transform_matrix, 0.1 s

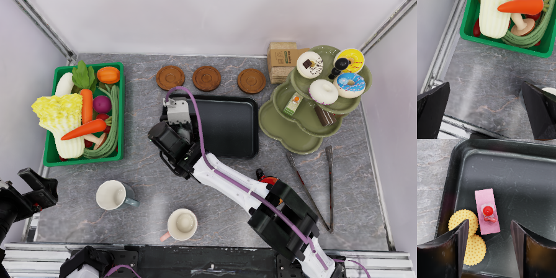R 423 93 60, 84 8 -53, 11 -99 3, 55. L 195 420 222, 73 28 -62, 35 -94 0, 92. Camera 150 2 766, 31 0 -95, 2 -100 0
right matrix: 0.528 0.114 0.842 0.423 0.082 -0.993 0.082 0.093 0.845 0.026 -0.533 0.060; gripper: 0.055
left matrix: 0.581 0.354 0.733 0.195 0.217 -0.935 0.280 0.420 0.785 -0.004 -0.620 0.222; gripper: 0.092

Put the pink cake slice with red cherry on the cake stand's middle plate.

right matrix: 0.510 0.142 0.848 0.440 0.067 -0.990 0.125 0.102 0.857 -0.007 -0.515 0.052
left matrix: 0.582 0.353 0.733 0.195 0.216 -0.935 0.280 0.420 0.784 -0.004 -0.620 0.222
